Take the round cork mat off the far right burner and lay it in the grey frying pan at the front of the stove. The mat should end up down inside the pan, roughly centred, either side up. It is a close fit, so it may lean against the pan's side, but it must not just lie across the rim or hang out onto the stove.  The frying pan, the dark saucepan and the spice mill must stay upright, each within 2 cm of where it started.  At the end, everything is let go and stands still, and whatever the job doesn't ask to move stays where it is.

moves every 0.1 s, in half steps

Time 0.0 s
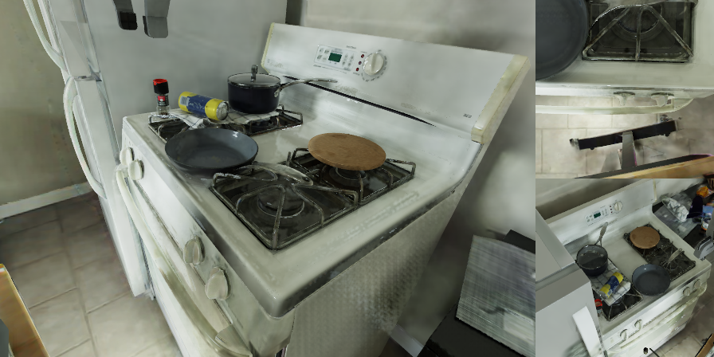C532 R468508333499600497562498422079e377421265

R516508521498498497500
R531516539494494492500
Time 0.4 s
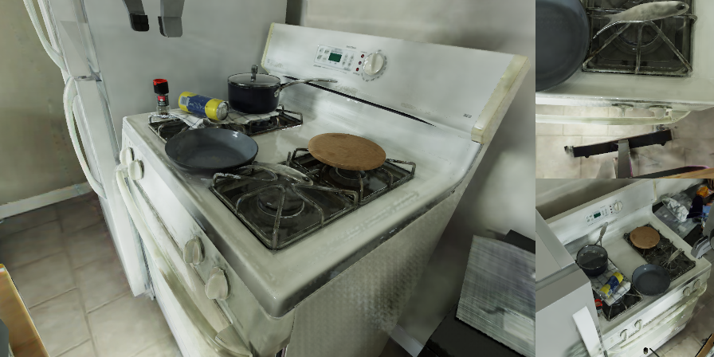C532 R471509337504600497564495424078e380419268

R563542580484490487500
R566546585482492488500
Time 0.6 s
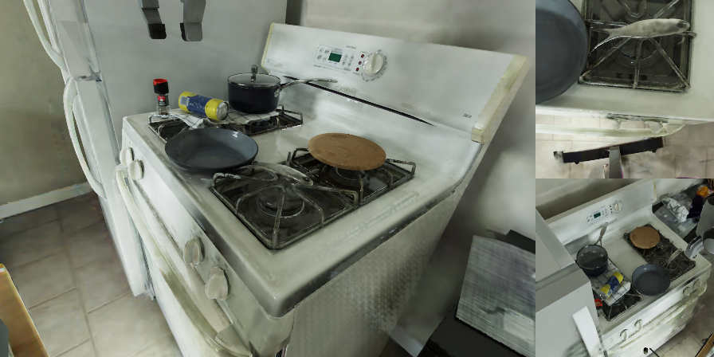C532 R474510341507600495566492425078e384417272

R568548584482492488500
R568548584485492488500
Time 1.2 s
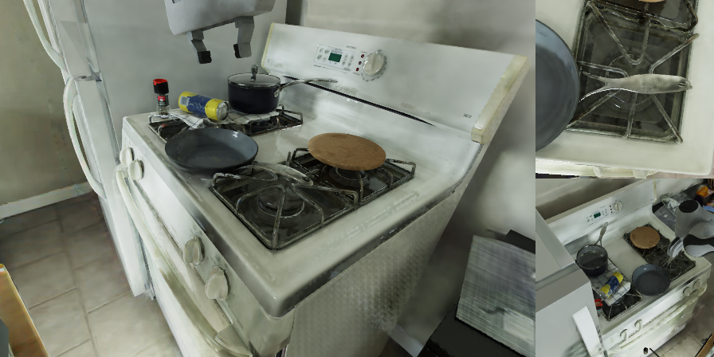C532 R486518357519597486570477433078e403414289

R570554580487492487500
R571554582488494486500
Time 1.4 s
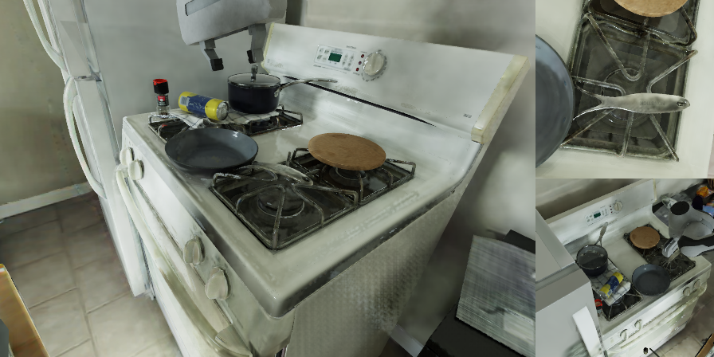C532 R491521364523596482572471437078e410414295

R571556582488494486500
R570556583488492486500
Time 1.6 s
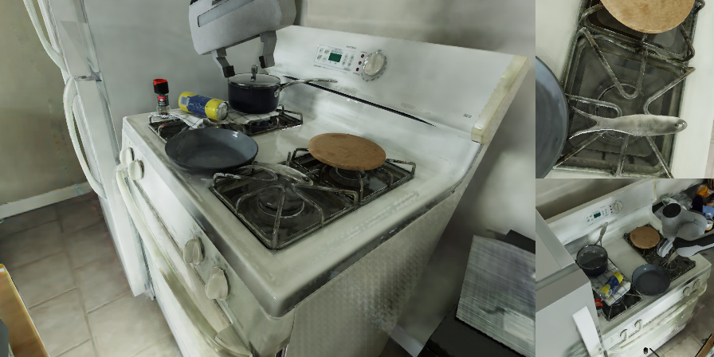C532 R495524368527594480572467439078e415415298

R570556583488492486500
R568558584488492486500
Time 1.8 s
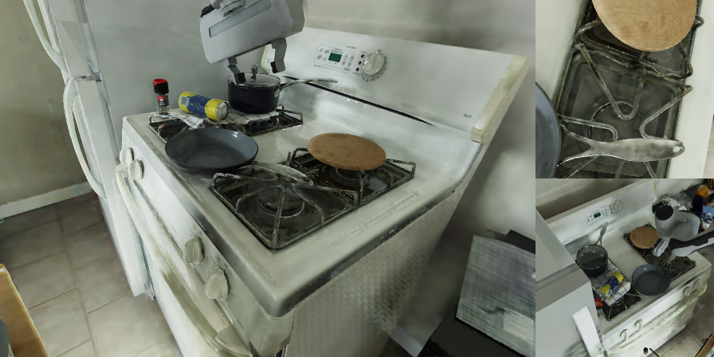C532 R501527374532592479572462443078e423418304

R564560585488492486500
R563560583488492486500
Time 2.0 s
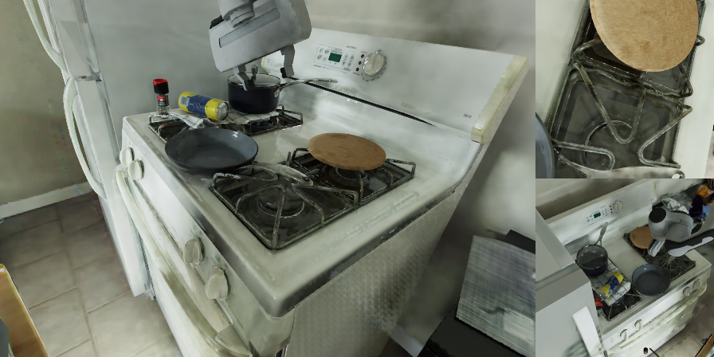C532 R505531380536591478573458446078e428421309

R561560582486494486500
R563558580486494486500
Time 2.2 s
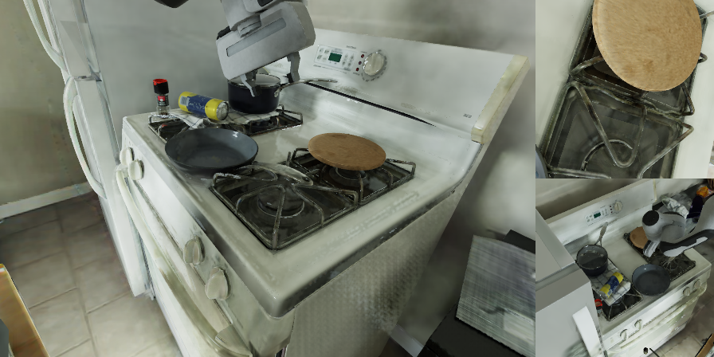C532 R508534385539589477573454449078e433425313

R565558579486494486500
R566560578486494483500
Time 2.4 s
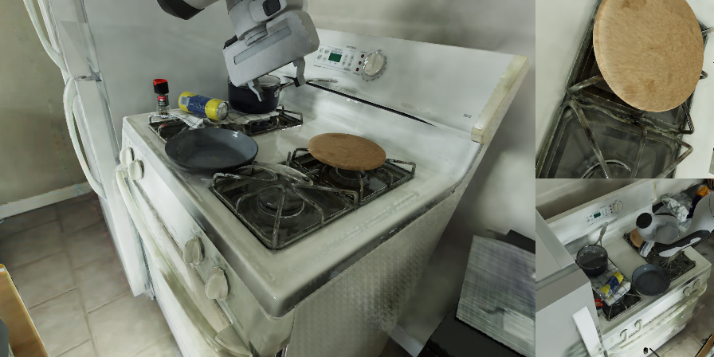C532 R511537389542588476573452451078e436427317

R568562577486494483500
R564560575486494483500
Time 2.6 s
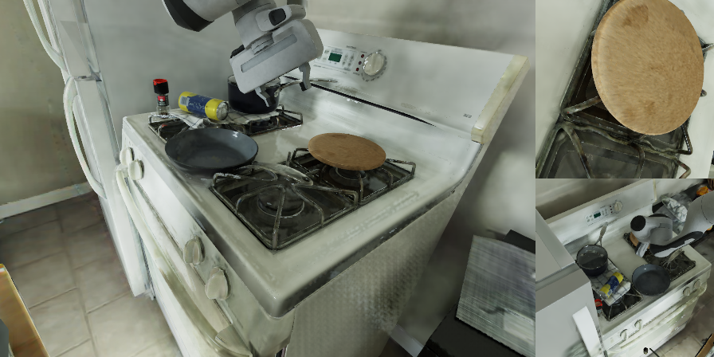C532 R516541395547585474572447456078e440433323

R550548558488496486500
R545544549489498488500
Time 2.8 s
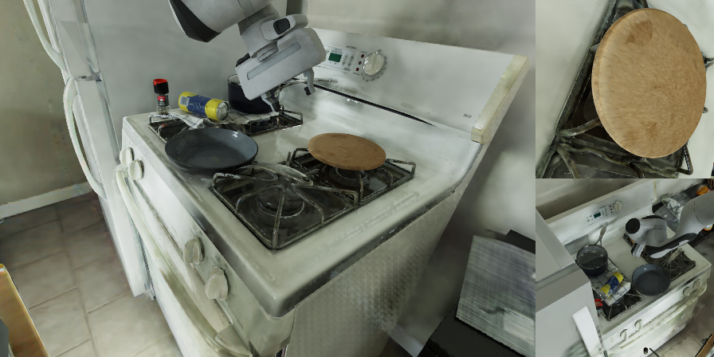C532 R519544399549583473572444458078e443437327

R540536543492498488500
R538532539492498488500
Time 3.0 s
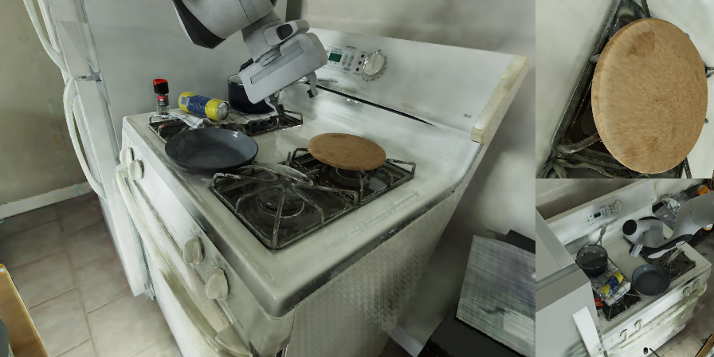C532 R521546402551582473571442460078e444440329

R533530536493500490500
R529528529493500490500
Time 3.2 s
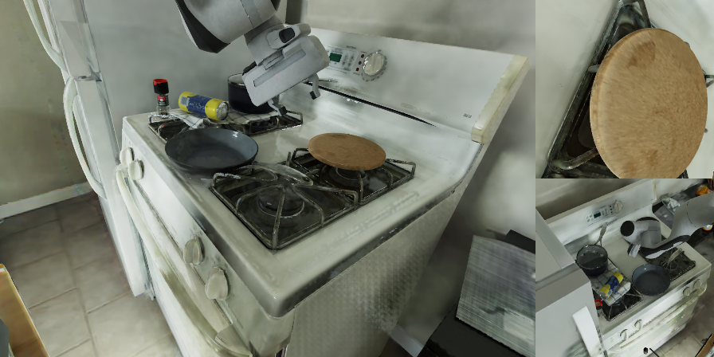C532 R523548404552581472571441461078e445443331

R524524525494500492500
R522522522494500492500
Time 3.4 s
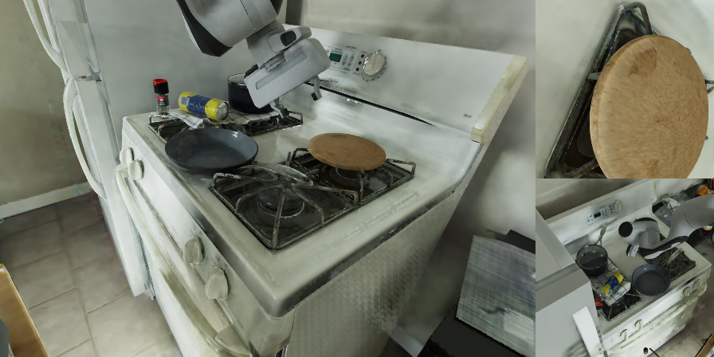C532 R525549406553580472570440462078e446445333

R521520520494500492500
R519520518494500492500
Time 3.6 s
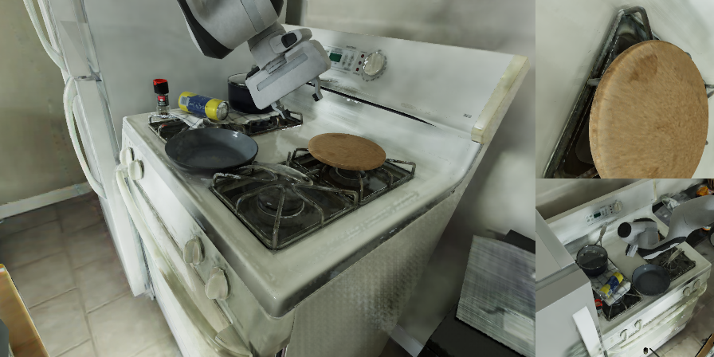C532 R525550407554579472570439463078e446446334

R519520518494500492500
R516518513496500493500
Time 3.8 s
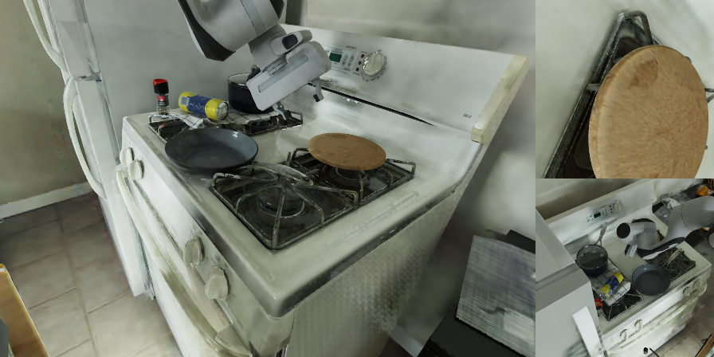C532 R526550408555578472570438464078e447447335

R511514509496502493500
R509510506497502495500
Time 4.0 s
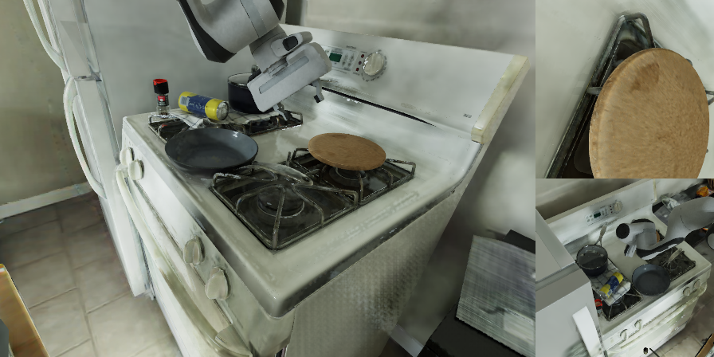C532 R527551409556578472569438464078e447448335

R508508504497502495500
R507508503497502495500
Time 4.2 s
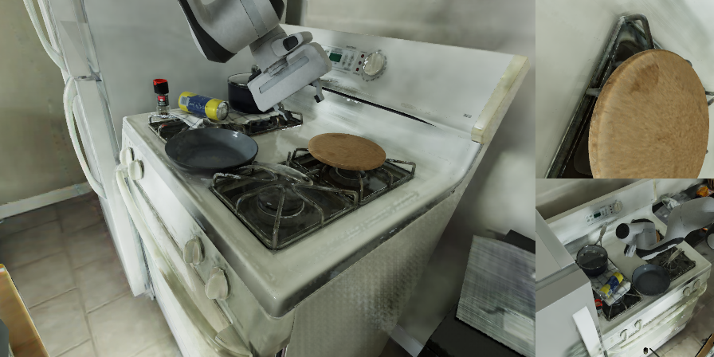C532 R527551409556578472569437464078e447448336

R507508503495502496500
R504510502
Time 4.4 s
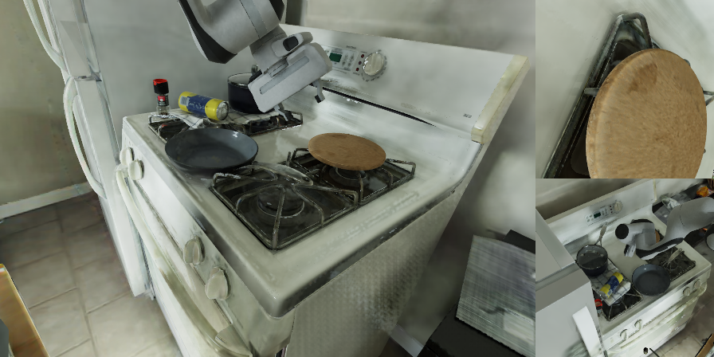C532 R527551409556577471569437464078e447449336

R504508502
R503504501
